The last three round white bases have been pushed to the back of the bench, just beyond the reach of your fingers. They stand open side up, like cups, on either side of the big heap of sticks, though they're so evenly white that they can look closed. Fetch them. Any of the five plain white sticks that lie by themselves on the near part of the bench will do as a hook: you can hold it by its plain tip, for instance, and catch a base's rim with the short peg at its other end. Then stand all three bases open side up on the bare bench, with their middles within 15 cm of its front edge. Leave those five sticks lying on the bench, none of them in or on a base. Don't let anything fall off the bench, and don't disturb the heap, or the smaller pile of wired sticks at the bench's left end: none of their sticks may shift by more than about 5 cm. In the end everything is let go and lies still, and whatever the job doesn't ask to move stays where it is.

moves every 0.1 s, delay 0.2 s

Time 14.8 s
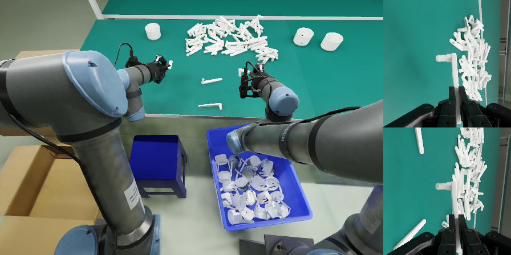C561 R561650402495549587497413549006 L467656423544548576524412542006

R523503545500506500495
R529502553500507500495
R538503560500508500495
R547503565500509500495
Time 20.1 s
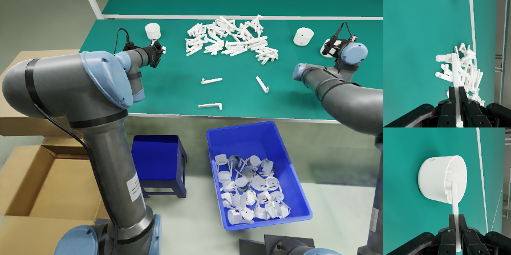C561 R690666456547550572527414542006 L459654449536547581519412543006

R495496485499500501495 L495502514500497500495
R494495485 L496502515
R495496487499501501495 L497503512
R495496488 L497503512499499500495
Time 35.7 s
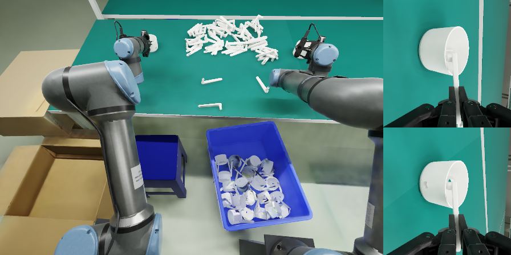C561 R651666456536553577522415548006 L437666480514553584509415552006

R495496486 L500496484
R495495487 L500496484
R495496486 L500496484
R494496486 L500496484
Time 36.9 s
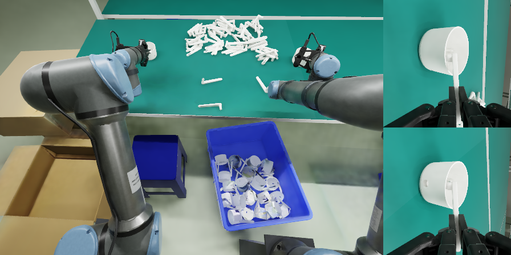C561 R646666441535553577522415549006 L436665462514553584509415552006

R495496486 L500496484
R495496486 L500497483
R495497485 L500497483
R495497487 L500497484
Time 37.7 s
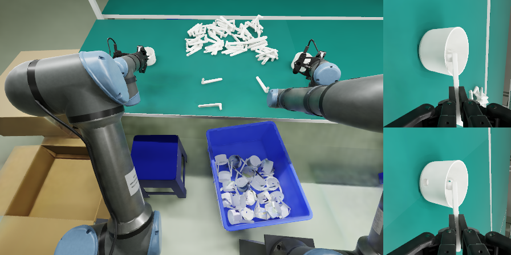C561 R643666430535553577522415549006 L436665450514553584509415552006

R495497486 L500497483
R495497486 L500497483
R495497486 L500496483
R495496487 L500497485
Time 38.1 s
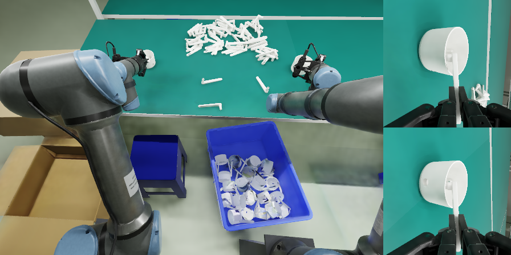C561 R641666425535553577522415549006 L436665445514553584509415552006

R495496486 L500497485
R495497486 L500497484
R494497485 L501497483
R495497486 L501497483
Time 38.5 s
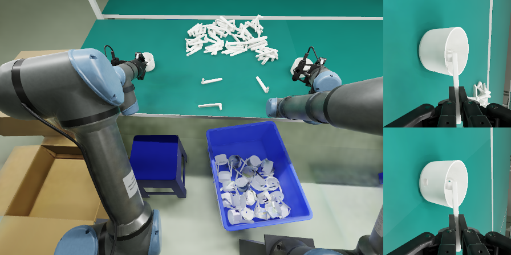C561 R639666420535553577522415549006 L436665439514553584509415552006

R495496486 L500497483
R495497486 L500497483
R494497486 L500497483
R495497486 L500497484
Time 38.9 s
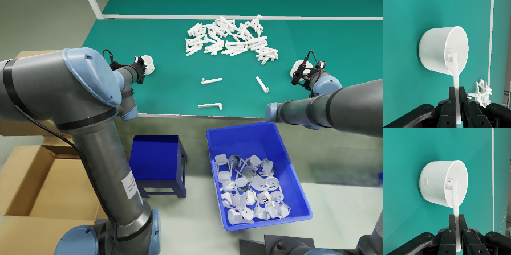C561 R637666414535553577522415549006 L435665433514553584509415552006

R495497486 L500497484
R495497486 L500497484
R495497486 L500497483
R495497486 L500497483
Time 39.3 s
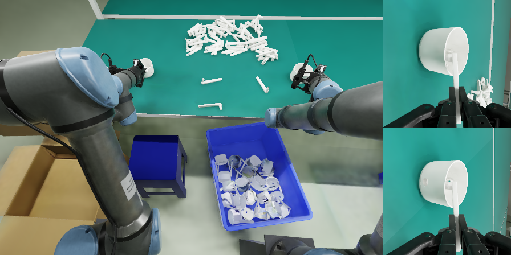C561 R635666409535553577522415549006 L435665427514553584509415552006

R495497486 L500497483
R494497486 L501497484
R495497486 L500497484
R495497486 L500498484
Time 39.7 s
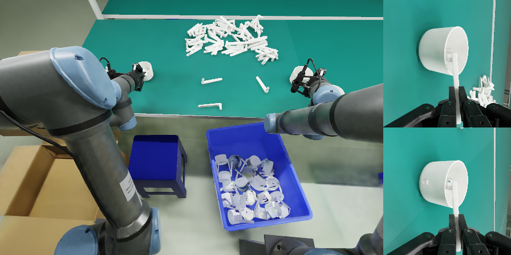C561 R634666404535553577522415549006 L435665421514553584509415552006

R495497486 L500498484
R495497486 L501497484
R495497486 L501497483
R495497486 L500497483
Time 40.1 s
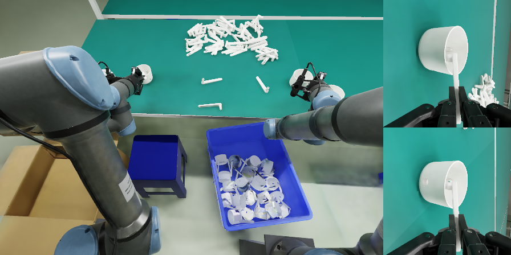C561 R632666399535553577522415549006 L435665415514553584509415552006

R494497485 L500498483
R495497485500499500495 L500497483
R495497486 L500498484
R495497487 L500497484
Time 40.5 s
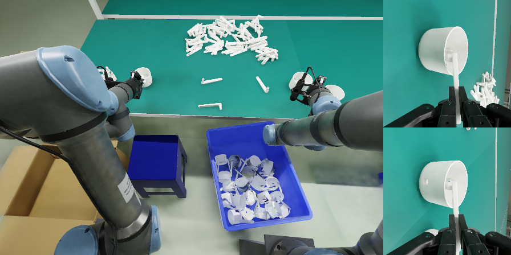C561 R630665394535553577522415549006 L435665409514553584509415552006

R495498486 L500498484
R495498486 L500497483
R495498486 L500498483
R495497486 L500498483
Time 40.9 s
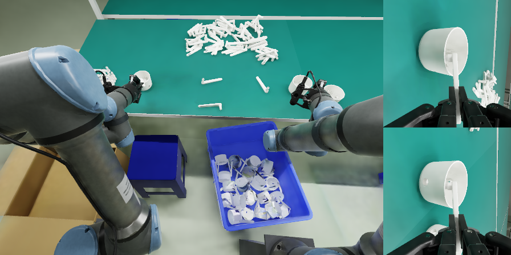C561 R628665388534554577521416549006 L435665403514553584509415552006

R495497485 L501498483
R495497485 L500498483
R495498486 L501497484
R495498487 L500498484
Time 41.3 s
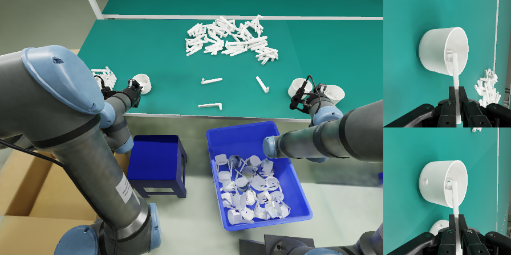C561 R627665383534554577521416549006 L435665397514553584509415552006

R495498486 L501497484
R495497486 L500498483500501500495
R495497485 L500498484
R495498488 L500498486
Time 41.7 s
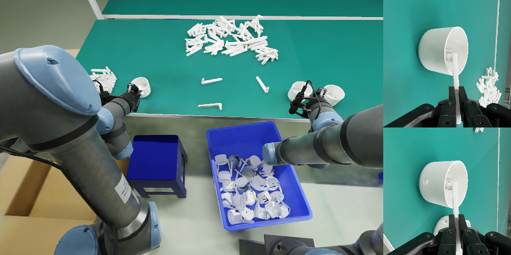C561 R625665378534554577521416549006 L435665392514553584509415552006

R498494496 L501493496
R501489505 L501489504
R502483507 L501484507
R502482505 L501483504
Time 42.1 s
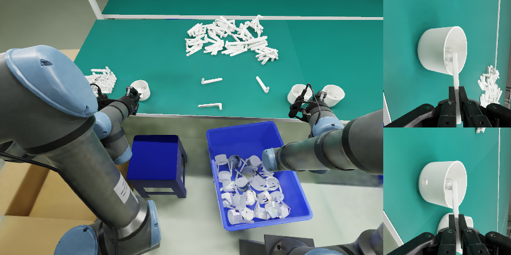C561 R624665375534554577521416549006 L434664388515553584509415552006

R501481502 L501481502
R501482502 L501481502
R501481502 L500481502
R501481503 L501481502
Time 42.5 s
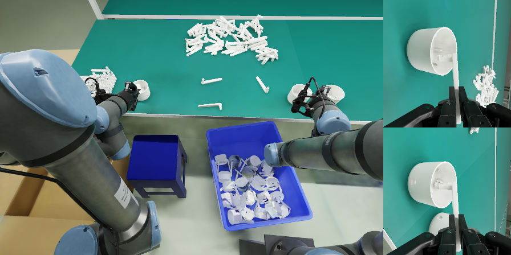C561 R624659376534554577521416549006 L434659390515553583509415552006

R501482502 L501482502
R501488501 L501488501
R501494501 L501494500
R500497501
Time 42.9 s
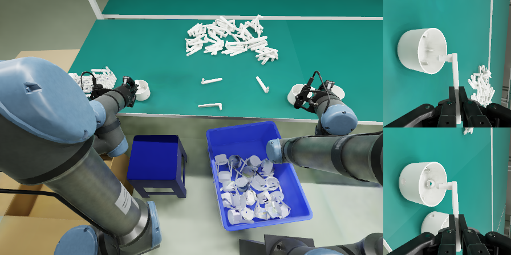C561 R624653377534554577521416549006 L434653390515553584509415552006

R500498501
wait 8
R496503501502502504495 L504503501501503504495
R491506503504503508495 L509507501502506509495
R487510504505505511495 L513510502502508512495
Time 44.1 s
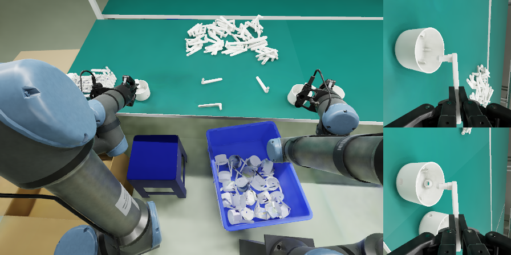C561 R624652377534553577522415548006 L435652390515553584510415552006

R487512503505506513495 L513510502503509515495
R488512503505507515495 L513510503504511517495
R488512503505506515495 L513510503504511517495
R487512503504505513495 L513510503503509514495
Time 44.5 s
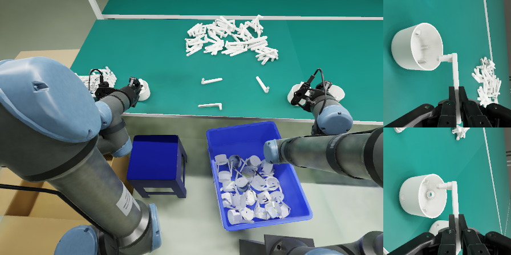C561 R620655379532553579537416541006 L439655391515552584528416547006

R487511504504505511495 L513510502503508512495
R488511503504505511495 L513510502503508512495
R488512503504506511495 L513510503503508513495
R488511503504505511495 L513510503503508513495
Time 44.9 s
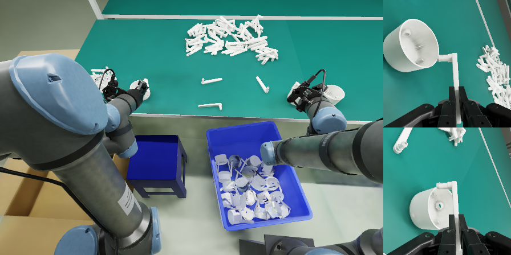C561 R616658380529553580553422533006 L444658391516551585548421539006

R487512503504505511495 L513510503503508513495
R488511504504505511495 L513510502503508512495
R487512504504505512495 L513510502503508512495
R488511504505506513495 L513510502503510514495
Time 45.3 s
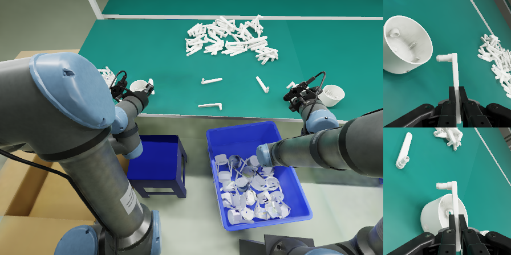C561 R612661382527552581565428524006 L449661392516550585564429530006

R488511504506507515495 L513510503504511517495
R487511504505507515495 L513510503504511517495
R488511504505506513495 L513511503503509515495
R488511503504505511495 L513510502502508513495
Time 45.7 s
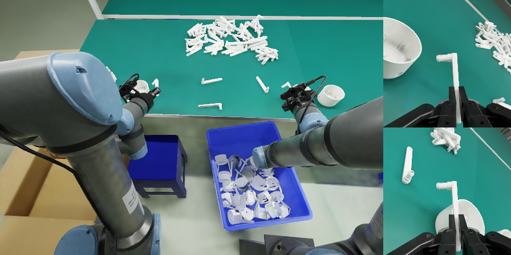C561 R607665383524551583578439514006 L454665393517549585579442518006

R492514502504505512495 L509513502503508512495
R495516501503505513495 L504516501503508512495
R498518501503505514495 L501518501503508512495
R499518500503506514495 L500517501503507513495
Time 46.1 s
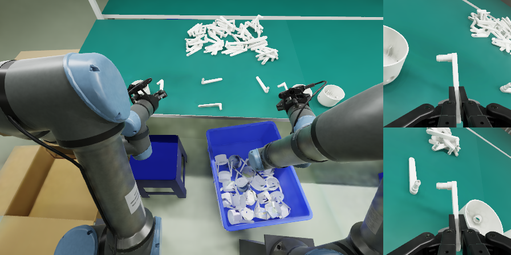C561 R604668384522550584588452505006 L458669393518549585589456507006

R500518500503506513495 L501517501503507512495
R499517500503505512495 L501516501503507512495
R500512500502503508495 L501511500502505508495
R499511499502503508495 L501510500502505507495
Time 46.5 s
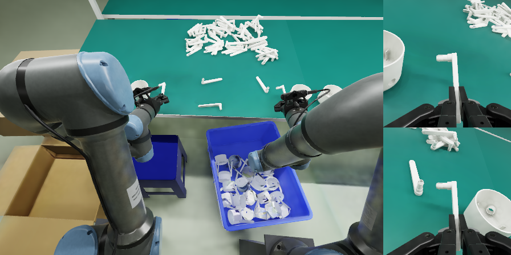C561 R603674385520549585595468497006 L458674394518549586595470497006

R500511499502503508495 L501510500502505507495
R499513500502504510495 L501513501502506508495
R500512500502503508495 L500511501502505508495
R499510500502503507495 L500510501502504506495
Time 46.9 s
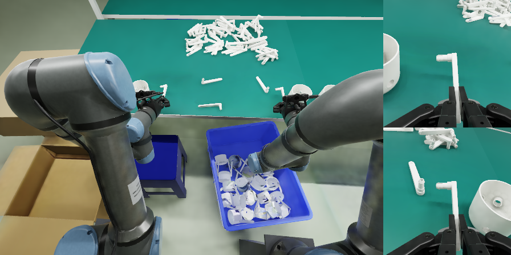C561 R603678385518549585597479492006 L459678393519548586597480489006

R500510499502503507495 L500509501502504507495
R500509500501503508495 L500508501502504507495
R500509500501503508495 L500508501501504507495
R500507500501503507495 L500507500501503506495
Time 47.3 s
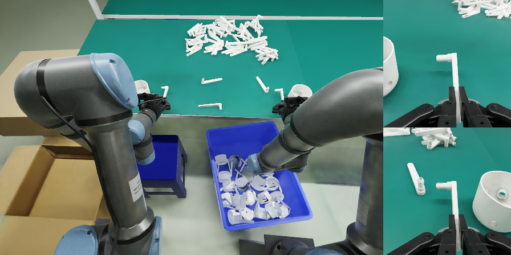C561 R603681385516548586599488488006 L459681394519547586598489484006

R499507499501503506495 L500507500501503505495
R500507499501502505495 L500506500501503505495
R500506499501501504495 L500505501501503504495
R500505500 L500505501
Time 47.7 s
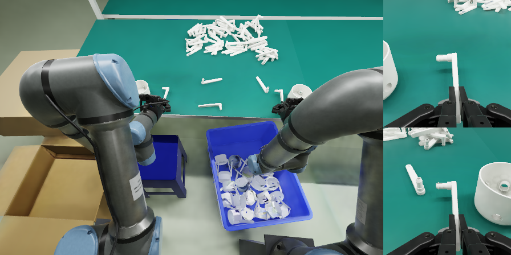C561 R603683385515548586599497484006 L459683394519547586598497479006

R500505500 L500505501
R500506499 L500505500
R500505499 L499504500
R500505499 L499504500
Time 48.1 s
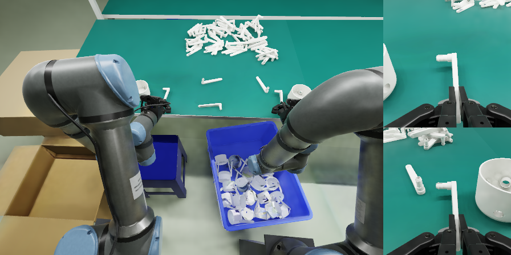C561 R603684385515547587599500483006 L459684394520547586597500477006

R500504499 L499504500
R500505499 L500504501
R500504500 L500504501
R500505500 L500504501
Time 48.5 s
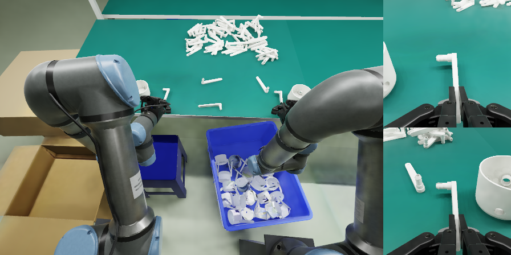C561 R603685385515547587599500483006 L459685394520547586597500477006

R500505499 L500504500
R500505499 L500504500
R500505499 L500504500
R500505500 L500505500
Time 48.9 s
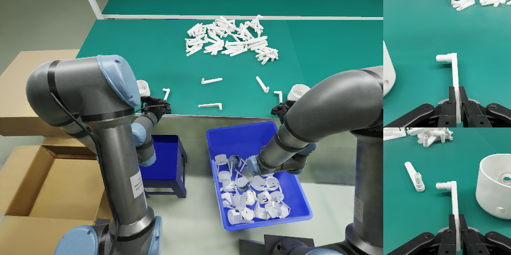C561 R603686385515547587599500483006 L459686394520547586597500477006

R500504499 L500504501
R500503499 L500503501
R500502499
R500502499
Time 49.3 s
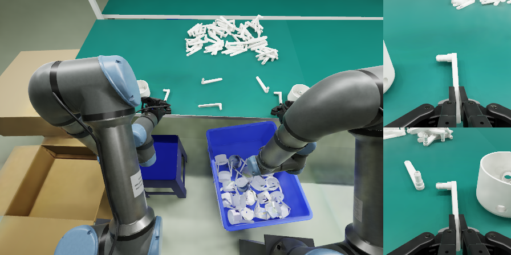C561 R603687385515547587599500483006 L459687394520547586597500477006

R500503499
R500502499
hold
hold
hold
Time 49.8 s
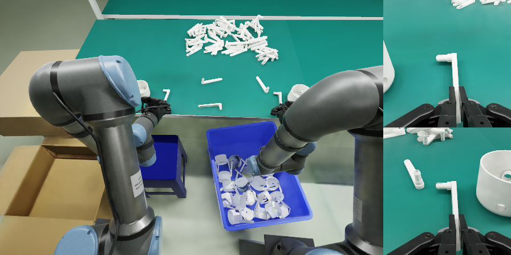C561 R603687385515548587599500483006 L459687394520547586597500477006

hold
R500499500500500500540 L500499500500500500540
R500499500500500500540 L500499500500500500540
R500499500500500500540 L500499500500500500540
R500499500500500500540 L500498500500500500540
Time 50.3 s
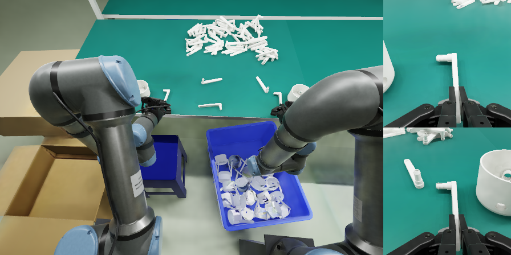C561 R603687385515548587599500483012 L459688394520547586597500477012

R499493498500500500540 L500492498500500500540
R499488496500500500540 L499487496500500500540
R499484495500500500530 L499483495500500500534
R499485495500500500517 L498484495500500500522
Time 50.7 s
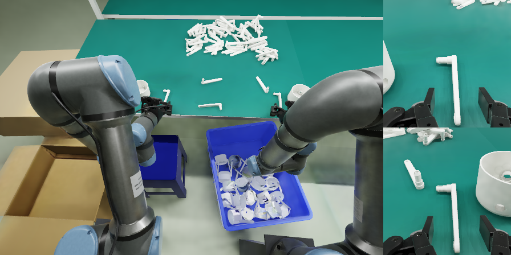C561 R603686384515548587599500483064 L459686393520547586597500477060

R499484495500500500505 L498484495500500500510
R499485496 L498485495
R499485496 L498485495
R499485495 L498485495
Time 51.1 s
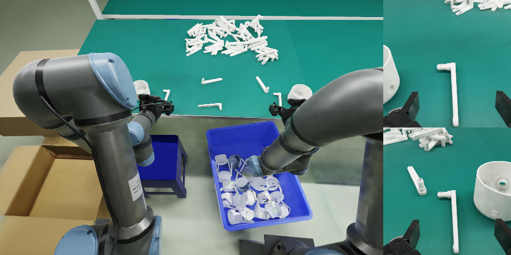C561 R602680382515548587599500483087 L458680392520547586597500477088

R499484495 L498485495
R499484495 L498484495
R499485495 L498484495
R499486495 L498485495
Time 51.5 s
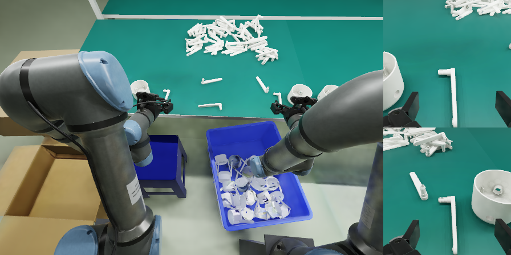C561 R602675381515548587599500483087 L458675390520548586597500477088

R500491497 L499491497
R500496499 L499496499
hold
hold
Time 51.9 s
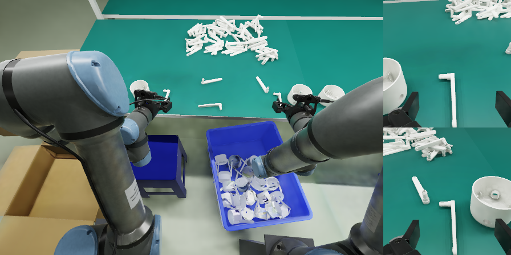C561 R602670379515548587599500483087 L458670388520547586597500477088

hold
hold
hold
hold
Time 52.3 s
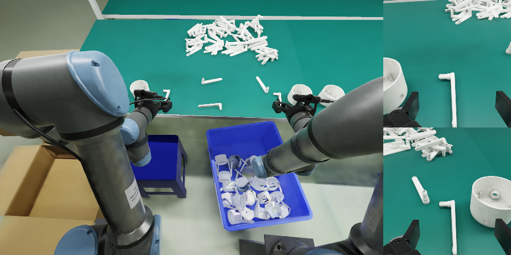C561 R602670379515548587599500483087 L458670388520548586597500477088

hold
hold
hold
hold
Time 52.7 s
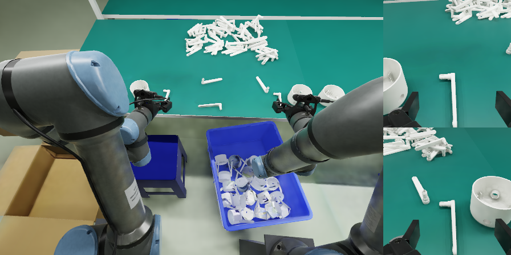C561 R602670379515548587599500483087 L457670389520548586597500477088

hold
hold
hold
hold
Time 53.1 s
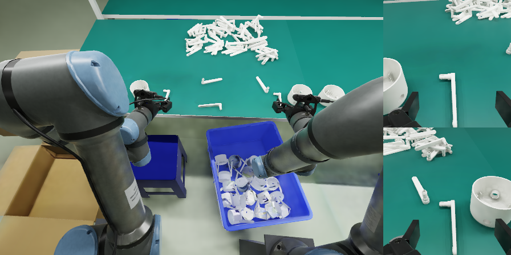C561 R602670379515548587599500483087 L457670389520548586597500477088

done
